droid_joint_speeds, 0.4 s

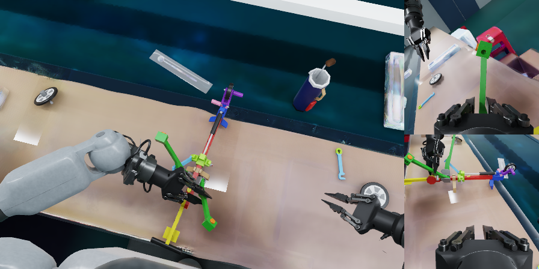R joints 14 -19 -74 111 43 10 -53, 309 -305 185, 27 70 -66, 96 -28 9, 18. L joints 51 -36 14 -115 1 -19 50, 240 -14 129, -15 -88 -45, -78 38 -49, 22. Camera 136 -28 1060, 28 7 -96, 24 -97 0

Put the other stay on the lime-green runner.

[0.05, 0.10, 0.12, 0.02, -0.83, 0.35, 0.09, 0.80, 0.09, 0.11, -0.03, -0.37, 0.09, 0.35, -0.10, 0.75]
